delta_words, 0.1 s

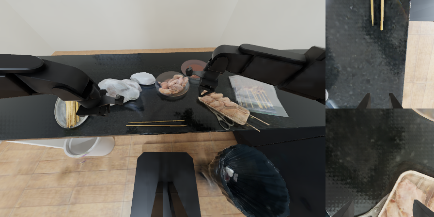R 198 358 306, -3 100 -4, 33 5 94, 55. L -234 339 171, 0 100 -1, 3 -1 -100, 17. Base. Camera 478, 0 87 50, 100 0 0

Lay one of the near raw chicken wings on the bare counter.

R left 24 up 2 away 14 tipright 1 open 1 L left 28 up 5 tipaway 0 open 2 B500500500
